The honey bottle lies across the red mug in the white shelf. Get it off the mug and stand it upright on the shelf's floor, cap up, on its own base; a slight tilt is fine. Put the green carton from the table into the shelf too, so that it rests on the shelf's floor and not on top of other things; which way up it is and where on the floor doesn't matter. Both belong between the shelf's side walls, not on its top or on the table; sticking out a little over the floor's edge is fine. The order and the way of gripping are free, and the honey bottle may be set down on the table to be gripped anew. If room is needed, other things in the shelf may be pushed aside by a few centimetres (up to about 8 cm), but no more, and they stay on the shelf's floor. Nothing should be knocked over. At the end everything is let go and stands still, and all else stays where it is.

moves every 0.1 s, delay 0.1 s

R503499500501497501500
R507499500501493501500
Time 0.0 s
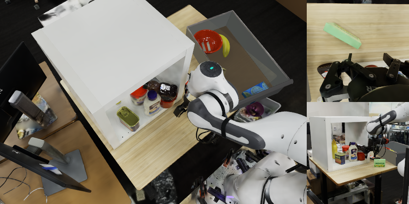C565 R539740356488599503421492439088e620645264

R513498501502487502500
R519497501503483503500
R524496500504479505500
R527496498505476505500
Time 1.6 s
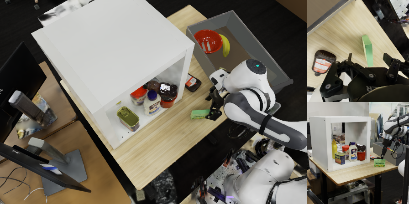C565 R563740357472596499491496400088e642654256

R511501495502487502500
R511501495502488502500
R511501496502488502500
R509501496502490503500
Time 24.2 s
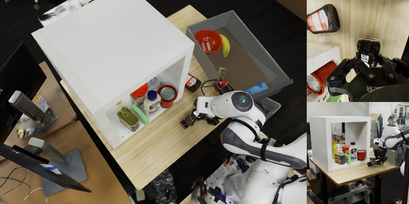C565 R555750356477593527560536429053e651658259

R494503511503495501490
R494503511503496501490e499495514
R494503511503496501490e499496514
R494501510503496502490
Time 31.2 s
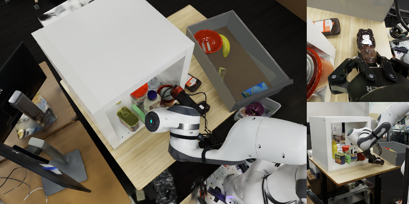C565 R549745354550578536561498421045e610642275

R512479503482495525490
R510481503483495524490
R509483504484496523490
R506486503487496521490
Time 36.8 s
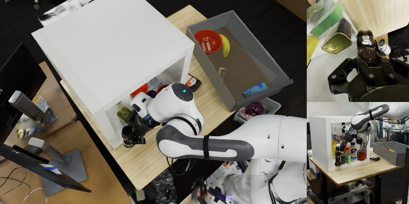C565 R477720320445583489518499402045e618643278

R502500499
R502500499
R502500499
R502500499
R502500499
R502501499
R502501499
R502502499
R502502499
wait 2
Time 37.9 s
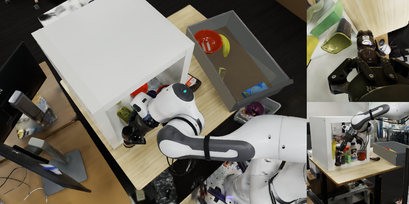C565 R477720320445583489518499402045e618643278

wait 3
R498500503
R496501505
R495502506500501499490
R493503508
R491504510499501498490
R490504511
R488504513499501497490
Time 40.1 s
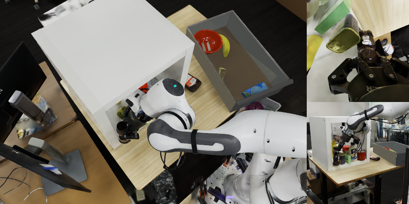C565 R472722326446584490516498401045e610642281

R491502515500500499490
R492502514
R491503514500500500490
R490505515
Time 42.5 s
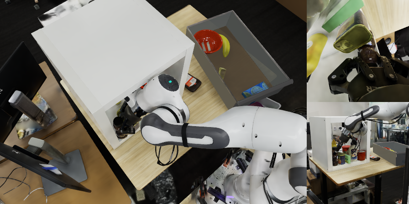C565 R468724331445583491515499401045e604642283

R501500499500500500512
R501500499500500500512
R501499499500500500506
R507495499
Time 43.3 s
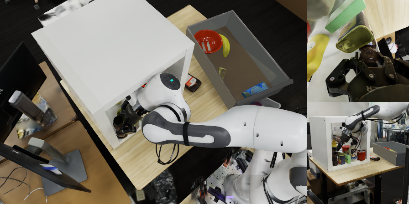C565 R469723333445583491514499401057e606642283

R548496487
R551496480
R550496476
R546496475501499498500
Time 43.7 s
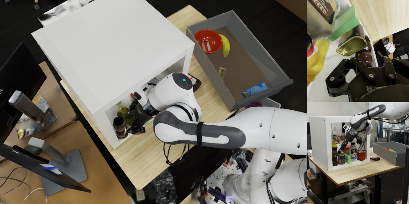C565 R479721330444582490514497401057e616643280

R536497481
R530497483502500498500
R526498485501501497500
R524499486501502497500
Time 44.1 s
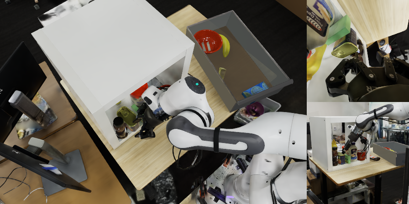C565 R486720325443581489517498401057e625644277

R523499488501502497500
R522499490501503497500
R521499491501503497500
R520499491501503496500
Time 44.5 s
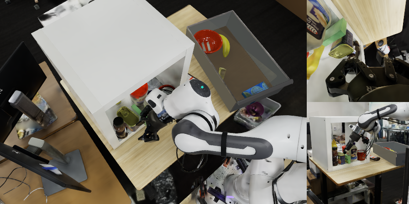C565 R489719323443581489517498401057e629645275

R520500491501502496500
R518500493501502497500
R516501495501503497500
R514502497501503497500
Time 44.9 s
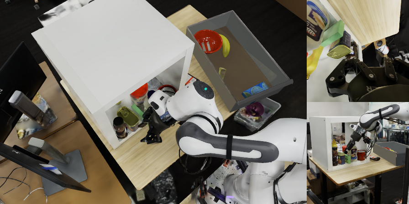C565 R491718321443582489517498401057e631646274

R512502498501503497500
R511502498501503497500
R510502499501503496500
R509501498501502497500
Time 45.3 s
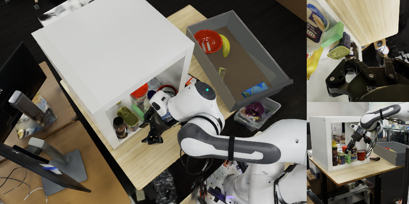C565 R493719321444582490516498401057e633646273

R506500499
R504500499
hold
hold
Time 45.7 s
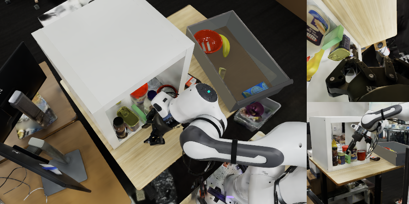C565 R494719320445583491515499401057e634647272

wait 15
R498499501
R498499501
R498499501
hold
hold
hold
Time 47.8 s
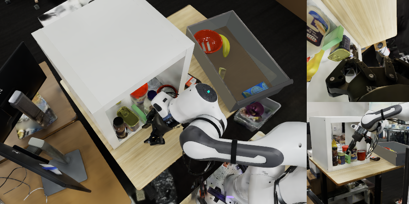C565 R494719320446583491514499401057e634647272

hold
hold
hold
hold
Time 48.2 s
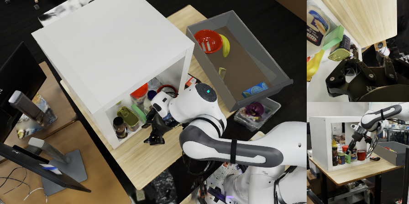C565 R494719320446583491514499401057e633647272

hold
hold
hold
hold
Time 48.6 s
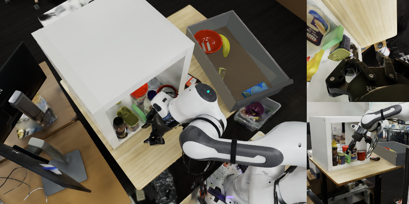C565 R494719320446583491515499401057e633647272

done
